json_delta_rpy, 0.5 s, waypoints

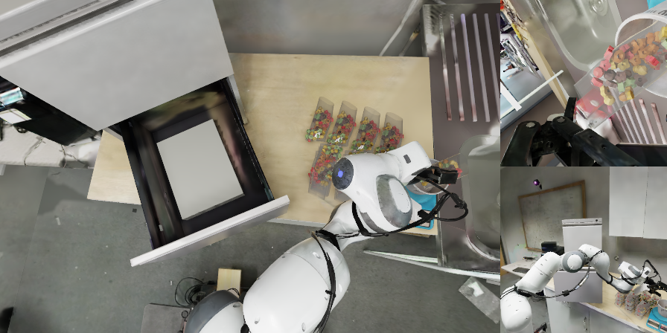R 625 -622 182, 16 -84 -52, 47 53 -71, 88. Camera 438 -208 952, 24 12 -96, 3 -99 -11

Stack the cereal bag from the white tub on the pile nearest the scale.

{"arm": {"position": {"x": -7.4, "y": 7.8, "z": 1.5}, "rotation": {"roll": 14.6, "pitch": 55.4, "yaw": 45.3}}}
